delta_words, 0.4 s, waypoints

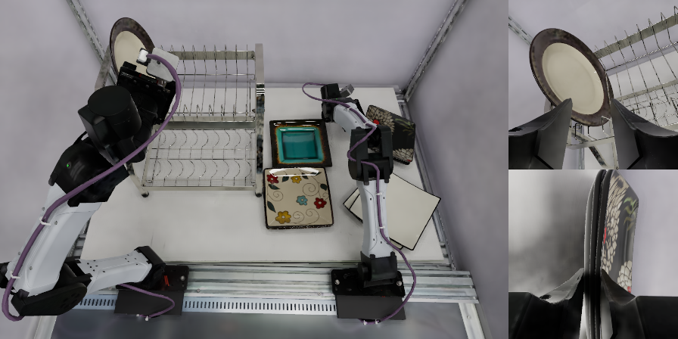R 401 914 700, 81 49 32, 55 -82 -13, 15. L -213 461 462, 3 7 100, 88 48 -6, 43. Camera 968, 0 87 50, 100 0 0

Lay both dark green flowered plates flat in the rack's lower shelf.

R left 56 up 116 near 57 tipnear 3 ccw 18 tipright 5 close 15 L right 63 down 46 near 48 tipaway 5 cw 33 tipleft 19 close 1
